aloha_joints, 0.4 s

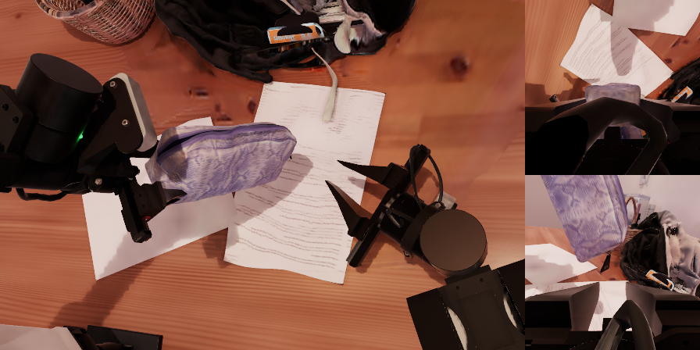R joints 22 105 14 87 -34 164, 291 -76 116, 54 84 -7, 83 -52 18, 29. L joints -37 98 109 -87 5 18, 261 84 257, 13 -23 -97, 87 50 0, 54. Camera 150 -250 744, 20 40 -89, 9 -92 -39
[-0.653, 1.705, 1.902, -1.511, 0.094, 0.320, 0.61, 0.389, 1.837, 0.252, 1.513, -0.585, 2.858, 0.33]

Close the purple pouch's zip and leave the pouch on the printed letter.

[-0.666, 1.731, 1.961, -1.549, 0.086, 0.295, 0.14, 0.389, 1.847, 0.260, 1.522, -0.596, 2.883, 0.32]
